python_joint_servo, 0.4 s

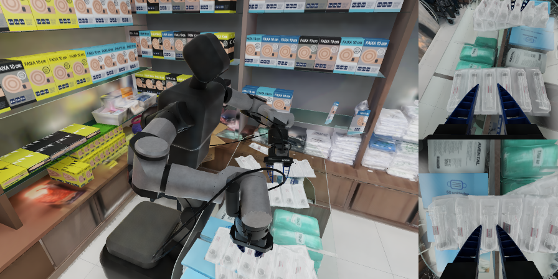R joints -39 -90 40 -95 79 -74 16, 341 -383 41, 1 21 -98, 100 -2 0, 30. L joints -56 47 -46 -109 -106 -61 -76, 389 -30 75, 16 -64 -75, -97 -24 -1, 42. Camera 378 -844 693, -31 82 -48, 94 35 0
right.servo_j([-0.678, -1.565, 0.693, -1.664, 1.382, -1.289, 0.272])
right.gripper.move(0.030)
left.servo_j([-0.969, 0.823, -0.804, -1.900, -1.851, -1.073, -1.321])
left.gripper.move(0.042)

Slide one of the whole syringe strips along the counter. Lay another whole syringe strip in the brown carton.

right.gripper.move(0.000)
left.servo_j([-0.967, 0.809, -0.819, -1.883, -1.853, -1.072, -1.308])
left.gripper.move(0.043)
